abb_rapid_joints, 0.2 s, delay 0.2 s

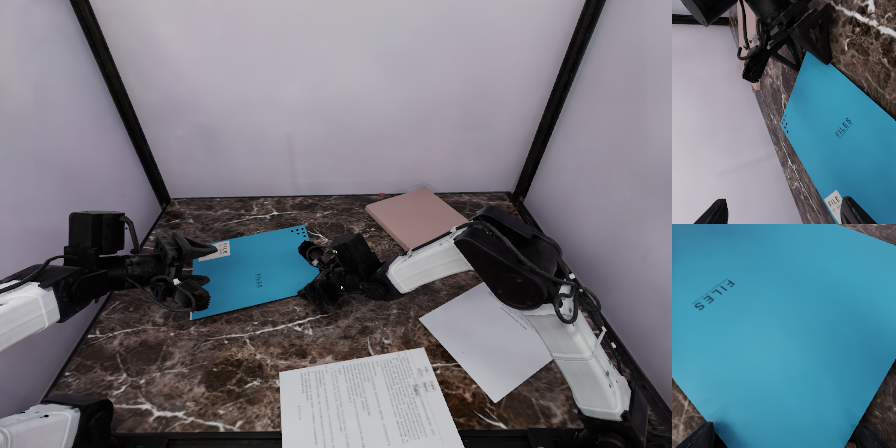R joints 54 134 82 17 -4 -3, 368 73 13, 46 68 -57, 83 -56 0, 84. L joints -8 53 34 -15 36 112, 273 263 180, 57 -67 -48, -32 36 -88, 65. Camera -185 2 657, 77 1 -64, 0 -100 -2
T_ROB_R: MoveAbsJ [53.6,133.9,82.2,16.8,-4.2,-3.3], vmax, fine, tool0;
T_ROB_R: g_MoveTo 84.0;
T_ROB_L: MoveAbsJ [-7.5,53.1,34.3,-14.8,35.8,112.3], vmax, fine, tool0;
T_ROB_L: g_MoveTo 65.4;

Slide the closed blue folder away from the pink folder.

T_ROB_R: MoveAbsJ [54.2,138.6,91.2,12.2,-3.7,-3.0], vmax, fine, tool0;
T_ROB_R: g_MoveTo 84.8;
